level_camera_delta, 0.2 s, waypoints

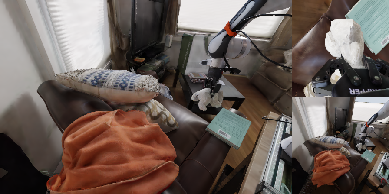R 411 418 634, 1 97 -24, 1 -24 -97, 48. Camera 717, 4 58 81, 100 -7 0

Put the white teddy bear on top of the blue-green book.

R521483466504487499461
